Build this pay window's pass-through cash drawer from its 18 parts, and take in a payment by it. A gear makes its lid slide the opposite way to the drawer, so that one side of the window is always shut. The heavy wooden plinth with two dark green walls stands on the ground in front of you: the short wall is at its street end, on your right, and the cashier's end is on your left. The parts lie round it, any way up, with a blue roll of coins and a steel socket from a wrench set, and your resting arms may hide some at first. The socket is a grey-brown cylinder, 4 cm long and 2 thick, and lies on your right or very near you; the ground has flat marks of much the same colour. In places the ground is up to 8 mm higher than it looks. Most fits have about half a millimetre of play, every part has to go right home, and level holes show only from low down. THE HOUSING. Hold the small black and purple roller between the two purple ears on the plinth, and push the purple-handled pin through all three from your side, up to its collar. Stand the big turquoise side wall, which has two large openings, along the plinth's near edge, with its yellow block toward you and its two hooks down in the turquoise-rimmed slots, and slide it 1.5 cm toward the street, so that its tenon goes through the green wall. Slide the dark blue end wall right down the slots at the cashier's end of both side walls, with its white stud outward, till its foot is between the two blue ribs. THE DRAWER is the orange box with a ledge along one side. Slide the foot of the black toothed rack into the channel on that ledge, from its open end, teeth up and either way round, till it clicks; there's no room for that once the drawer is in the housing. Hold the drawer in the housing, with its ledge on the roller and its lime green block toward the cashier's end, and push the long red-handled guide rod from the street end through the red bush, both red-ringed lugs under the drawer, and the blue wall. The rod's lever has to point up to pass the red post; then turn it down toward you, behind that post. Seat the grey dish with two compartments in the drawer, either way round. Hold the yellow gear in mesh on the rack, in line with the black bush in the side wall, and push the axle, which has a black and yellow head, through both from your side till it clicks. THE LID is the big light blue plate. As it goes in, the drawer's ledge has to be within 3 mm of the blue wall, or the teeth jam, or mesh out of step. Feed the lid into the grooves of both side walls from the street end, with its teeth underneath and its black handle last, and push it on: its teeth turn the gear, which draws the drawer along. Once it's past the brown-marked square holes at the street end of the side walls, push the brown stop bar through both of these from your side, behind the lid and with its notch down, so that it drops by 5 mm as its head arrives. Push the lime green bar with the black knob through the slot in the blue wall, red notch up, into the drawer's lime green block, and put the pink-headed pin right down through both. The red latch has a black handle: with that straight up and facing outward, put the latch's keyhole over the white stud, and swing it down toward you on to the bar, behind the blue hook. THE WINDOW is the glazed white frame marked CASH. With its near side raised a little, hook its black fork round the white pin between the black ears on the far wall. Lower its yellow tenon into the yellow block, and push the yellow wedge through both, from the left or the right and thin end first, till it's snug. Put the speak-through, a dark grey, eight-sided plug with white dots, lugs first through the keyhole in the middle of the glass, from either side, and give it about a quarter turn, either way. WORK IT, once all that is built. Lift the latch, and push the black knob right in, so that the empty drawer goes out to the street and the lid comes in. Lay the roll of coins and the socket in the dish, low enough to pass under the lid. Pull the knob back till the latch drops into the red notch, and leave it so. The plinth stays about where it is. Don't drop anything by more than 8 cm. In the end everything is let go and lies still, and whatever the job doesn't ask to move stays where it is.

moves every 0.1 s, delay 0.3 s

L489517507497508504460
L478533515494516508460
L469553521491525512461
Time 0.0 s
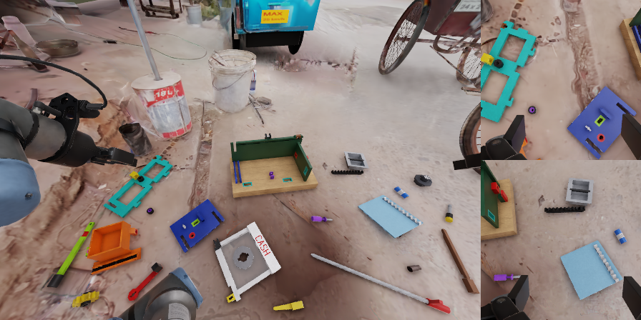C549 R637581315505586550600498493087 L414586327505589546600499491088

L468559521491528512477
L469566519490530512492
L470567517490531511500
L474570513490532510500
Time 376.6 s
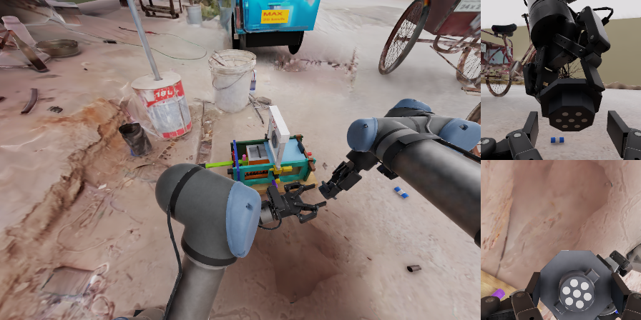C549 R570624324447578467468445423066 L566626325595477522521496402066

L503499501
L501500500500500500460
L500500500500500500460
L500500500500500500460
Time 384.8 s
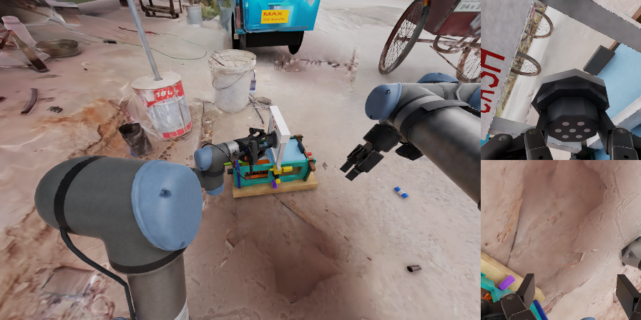C549 R579610330447578467468445423077 L528620387582523552505588452047

hold
L500500500493500499490
L500500500485500499490
L500500500480500498490
L500500499480500498490
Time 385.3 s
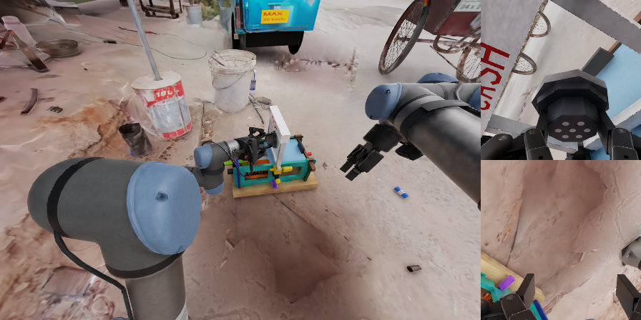C549 R579610330447578467468445423077 L528620387582524551506586449047

L500500499480500498490
L500500499480500498490
L500500499480500498490
L500500499480500497490
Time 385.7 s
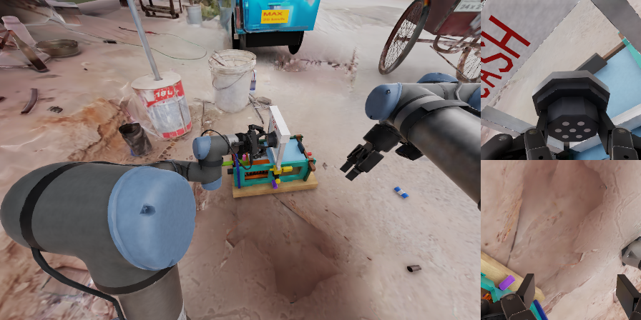C549 R579610330447578467468445423077 L528620387583534544508572431047

L500499499480500498490
L500499499480500498490
L500499499480500498490
L500499499480500497490
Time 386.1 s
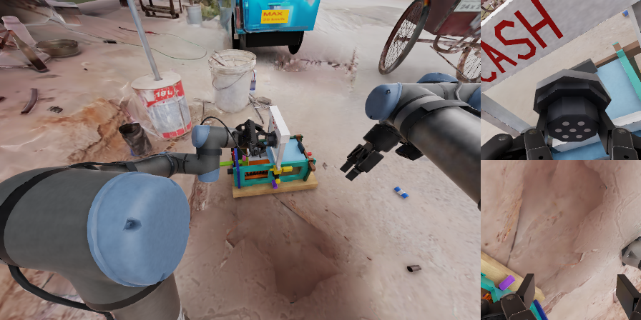C549 R579610330447578467468445423077 L528620387584541535510551415047

L501499499480500497490
L501499499480500498490
L500499499480500498490
L500499499480500498490
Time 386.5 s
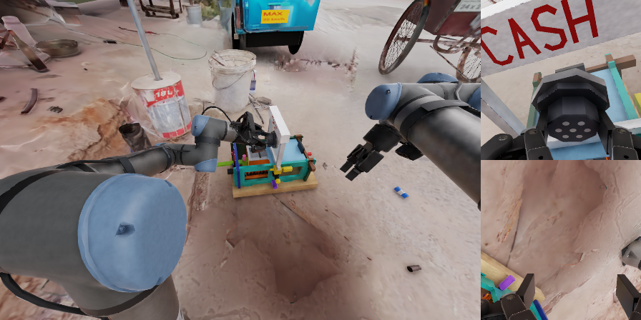C549 R579610330447578467468445423077 L528620386586546523511527404047

L500499500487500498490
L501500500494500499490
hold
hold
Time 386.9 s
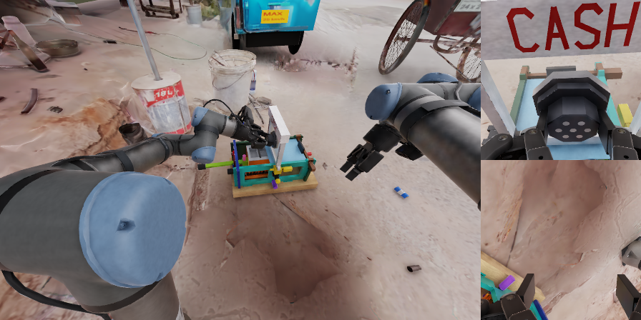C549 R579610330447578467468445423077 L528620386587548512512503401047

hold
L500499500500500500514
L500499500500500500513
L500500500500500500513
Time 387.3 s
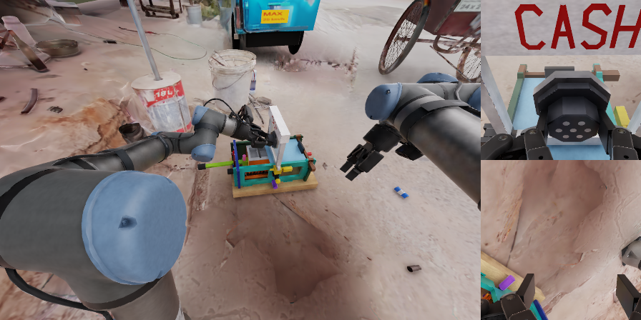C549 R579610330447578467468445423077 L528620386587548510512500401047

L500500500500500500509
hold
hold
R487485511501496497462 L481489498
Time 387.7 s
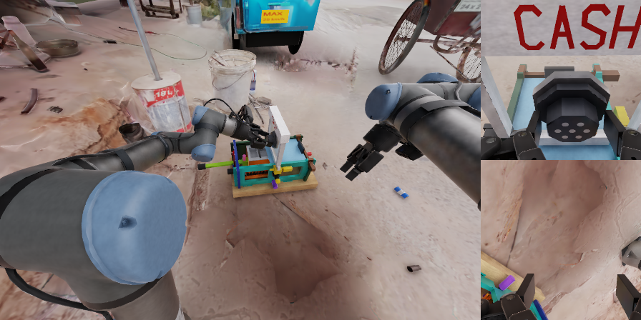C549 R579610330447578467468445423077 L528620386587548510512500401060

R474471521502492493462 L462479495
R459457528504489490462 L442487500501498504484
R455455527505489489478 L436504507502497508484
R449452524506488489492 L432523512502497513485
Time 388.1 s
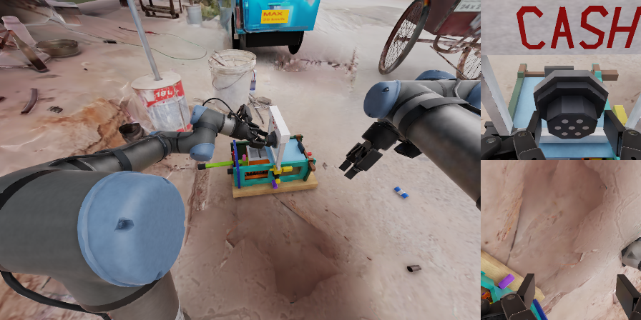C549 R576607332450580466469447421070 L525618386587548510512499401060

R449452521506488489500 L433529512501497514500
R446453515507489490500 L434534508500497515500
R446453512508490491500 L433532505500498515500
R442474516510489491500 L432531499499499515500
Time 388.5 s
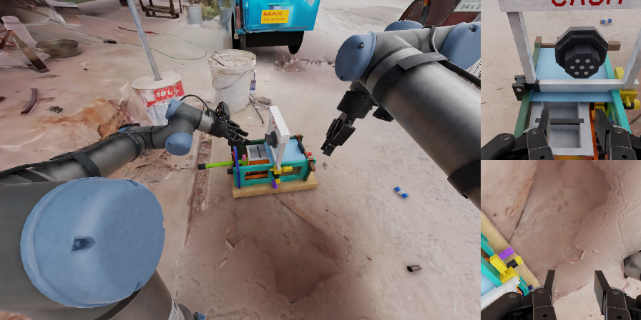C549 R559591342467588465474456414039 L501620388581557514515503401044

R439494524512487490500 L431530497498500515500
R438518530513487490500 L431528492497501514500
R439524531514488491500 L431527488496502514500
R438529529514489492500 L435523485496502512500
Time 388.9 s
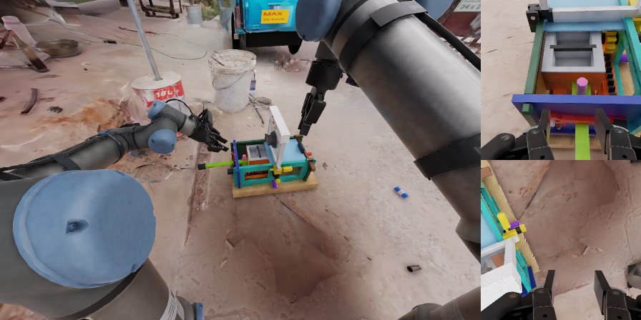C549 R536578349485595474484471405039 L474633389567573515516505401044

R436528526514489492500 L440520483496502511500
R434526522514490494500 L454515485497502508500
R433524519514491495500 L465511487497502507500
R432524514514492496500 L482506493498501503500
